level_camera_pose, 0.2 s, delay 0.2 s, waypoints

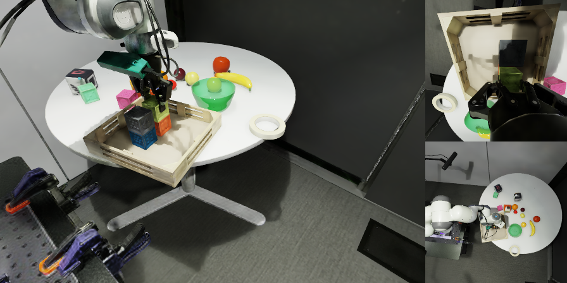R -175 387 612, 0 100 1, -86 -1 51, 48. Camera 483, -1 65 76, 100 1 0
R456597403500600501414499551048

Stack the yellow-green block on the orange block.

R456596403500600500414500551082
